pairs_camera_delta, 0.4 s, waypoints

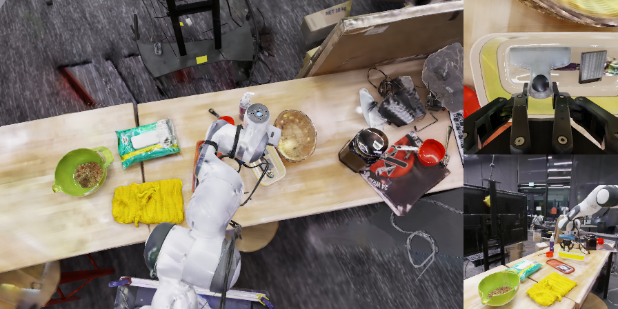R 82 -25 1225, 0 30 96, 44 86 -27, 32. Camera 1216, 0 -29 -96

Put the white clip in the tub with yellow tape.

position x=+1 y=-1 z=+2 rotation rx=+0.0 ry=+0.0 rz=-0.3 grip=+20
